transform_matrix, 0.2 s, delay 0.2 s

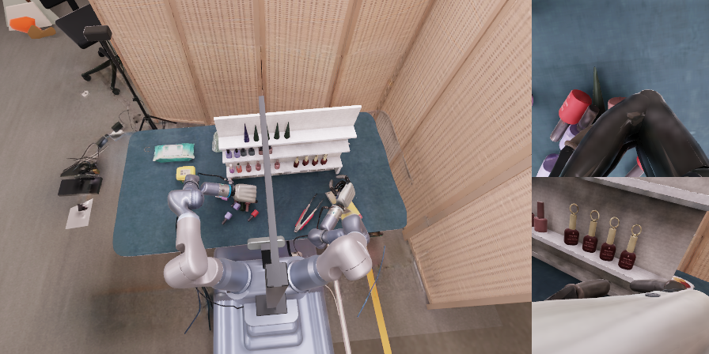R 442 -328 109, 89 45 -2, 44 -86 26, 22, tips -11 94 114, -30 115 140, -36 77 107, -45 70 82, -59 66 70. L 383 87 26, 0 0 -100, -9 -100 0, 8, tips -2 94 107, 17 108 141, 21 79 91, 37 76 80, 50 77 62. Camera -143 14 1289, 46 -1 -89, -4 -100 0
right matrix: -0.100 0.438 0.893 0.442 0.238 -0.861 0.449 -0.328 0.966 0.257 -0.018 0.109; gripper: 0.022; thumb: -0.011 0.094 0.114; index: -0.030 0.115 0.140; middle: -0.036 0.077 0.107; ring: -0.045 0.070 0.082; little: -0.059 0.066 0.070
left matrix: 0.996 -0.089 0.001 0.383 -0.089 -0.996 -0.005 0.087 0.002 0.005 -1.000 0.026; gripper: 0.008; thumb: -0.002 0.094 0.107; index: 0.017 0.108 0.141; middle: 0.021 0.079 0.091; ring: 0.037 0.076 0.080; little: 0.050 0.077 0.062

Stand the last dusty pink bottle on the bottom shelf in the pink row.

right matrix: -0.100 0.439 0.893 0.442 0.237 -0.861 0.450 -0.327 0.966 0.257 -0.018 0.109; gripper: 0.027; little: -0.059 0.066 0.069
left matrix: 0.995 -0.097 0.001 0.366 -0.097 -0.995 -0.005 0.089 0.002 0.005 -1.000 0.022; gripper: 0.007
